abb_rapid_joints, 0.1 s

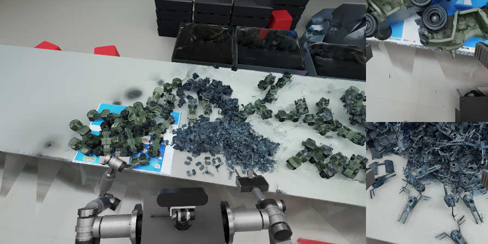R joints 64 -69 -68 -139 29 63 3, 315 -400 184, 80 0 -60, 0 -100 0, 92. L joints -109 -85 120 -133 1 133 -26, 406 374 186, 35 9 -93, -3 -99 -10, 92. Camera -105 9 1384, 55 -3 -83, -4 -100 1
T_ROB_R: MoveAbsJ [63.8,-69.5,-67.9,-139.4,28.8,63.4,2.8], vmax, fine, tool0;
T_ROB_R: g_MoveTo 92.0;
T_ROB_L: MoveAbsJ [-109.4,-85.4,120.1,-133.4,1.3,132.5,-26.2], vmax, fine, tool0;
T_ROB_L: g_MoveTo 92.0;

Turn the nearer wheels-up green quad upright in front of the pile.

T_ROB_L: MoveAbsJ [-109.5,-89.2,138.1,-127.7,13.3,130.9,-31.6], vmax, fine, tool0;
T_ROB_L: g_MoveTo 85.4;
